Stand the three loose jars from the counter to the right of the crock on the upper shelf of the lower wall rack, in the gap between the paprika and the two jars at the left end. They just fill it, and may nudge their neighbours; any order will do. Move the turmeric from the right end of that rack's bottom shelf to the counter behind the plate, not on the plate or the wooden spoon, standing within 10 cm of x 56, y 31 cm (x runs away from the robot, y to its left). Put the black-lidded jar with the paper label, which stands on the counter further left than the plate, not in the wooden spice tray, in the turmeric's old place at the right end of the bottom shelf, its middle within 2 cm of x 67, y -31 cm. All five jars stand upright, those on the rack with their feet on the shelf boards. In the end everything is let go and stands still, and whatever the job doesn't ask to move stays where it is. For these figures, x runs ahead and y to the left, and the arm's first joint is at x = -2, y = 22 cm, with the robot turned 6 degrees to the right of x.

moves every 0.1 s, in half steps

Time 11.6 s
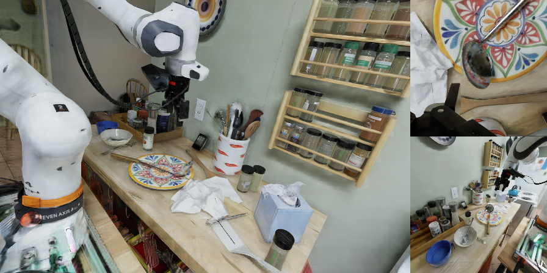C522 R480564429500598522450481584088e396475333

R528512498502496494480
R556524496504494488480
R582534492506490484484
R572532488504492486494
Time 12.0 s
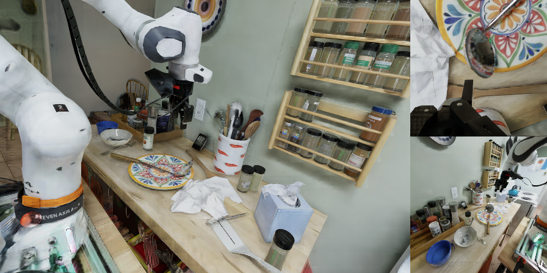C522 R486566429504597525447481583068e398474334

R578534486502490484500
R584534489502488482500
R594536487504486478500
R576530488502490484500
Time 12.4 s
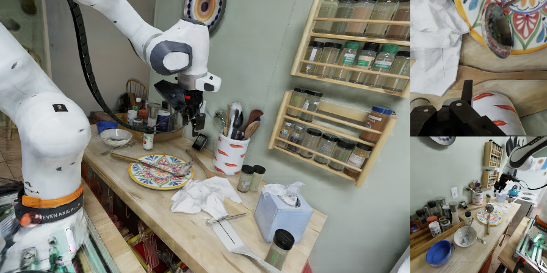C522 R497571429510595528442482580068e403471338

R578532486502490484500
R584534489502488482500
R596536489504486478500
R576530488502490484500
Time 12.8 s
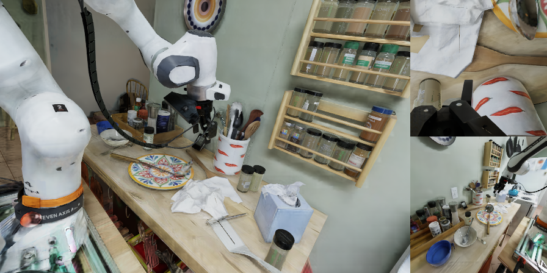C522 R508576427517594531438486577068e410469342

R576532492502490484500
R578530498504488482500
R590532503506486480500
R572526504506488486500
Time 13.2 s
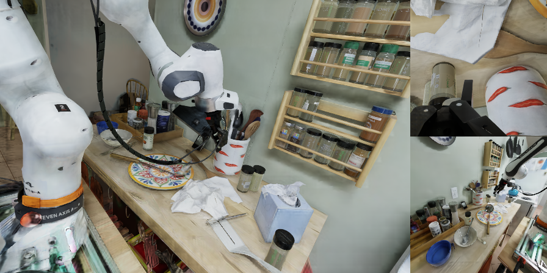C522 R518581425523591534433490574068e418468346

R578528504504490486500
R588526507506488484500
R582522506506490484500
R586526505504490484500
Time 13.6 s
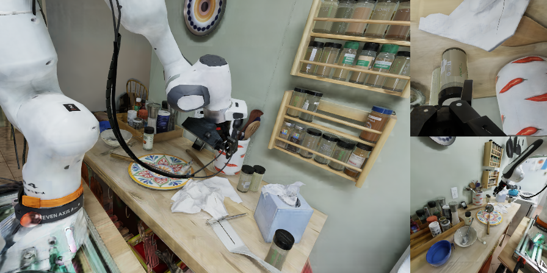C522 R528585424527588538430491571068e428467351

R586526503502490482500
R584522505502490482500
R580520502502490484500
R562510504500492486500
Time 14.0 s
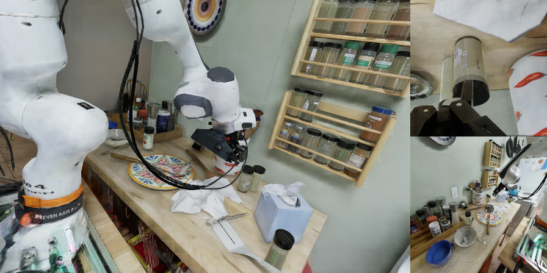C522 R537589424531586542426494567068e437468356

R558506504500494486500
R552504504500494488500
R548504502500496488500
R540500502498496490500
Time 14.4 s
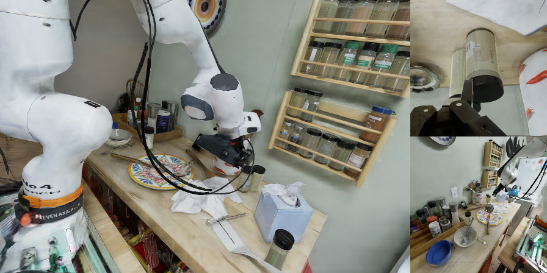C522 R542591423534584543425496566068e440469362

R534500506498496492500
R532500508500496494500
R532500506502494494500
R534500504502494494500
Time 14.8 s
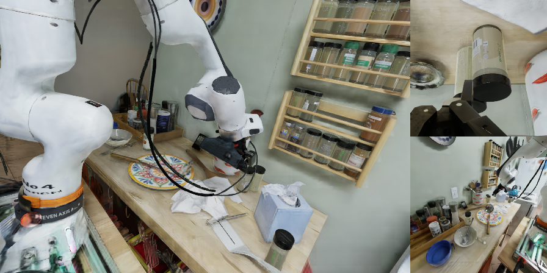C522 R545592423535583543424498565068e441469367

R534500504502494494500
R530498506500496494500
R524496506500498494500
R520496508
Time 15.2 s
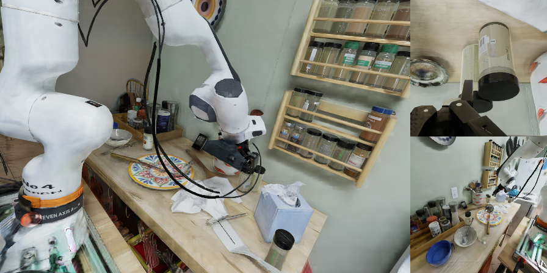C522 R547593423536583543424499565068e441470370

R516494508
R514492508
R512492508
R510492508
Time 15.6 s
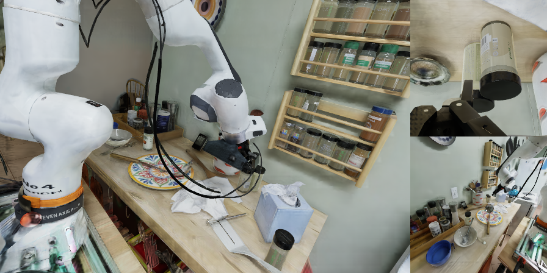C522 R548593423537582543424500565068e441470372

R510494506
R506496504
R504498500
hold
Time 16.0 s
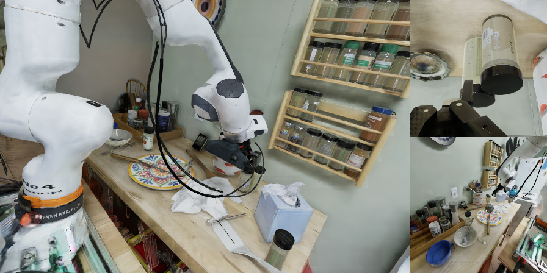C522 R549592424537582544423500564068e441470373

hold
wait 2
R510520516
R522536528
R524538526
